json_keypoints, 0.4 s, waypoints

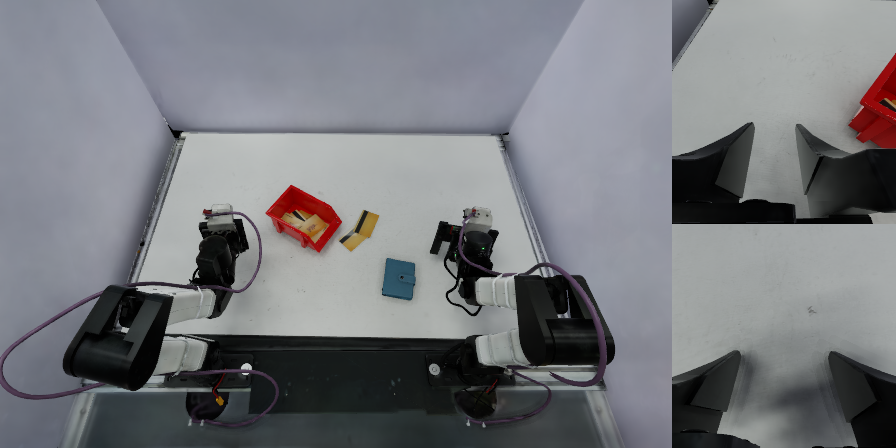R 333 -329 25, 87 -17 -46, -20 -98 -1, 95. L 343 292 88, 97 15 -20, 15 -99 -5, 43. Camera -110 8 857, 51 0 -86, 0 -100 0
{"right": {"points": [228.1, -309.0, 80.4, 343.9, -273.1, 25.7, 321.3, -385.6, 24.3]}, "left": {"points": [227.3, 273.5, 112.1, 348.0, 261.1, 86.2, 338.8, 322.9, 89.5]}}

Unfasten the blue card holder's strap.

{"right": {"points": [228.2, -309.0, 80.4, 344.0, -273.1, 25.8, 321.4, -385.6, 24.3]}, "left": {"points": [206.2, 206.4, 141.1, 300.7, 142.4, 93.6, 323.4, 196.5, 103.0]}}
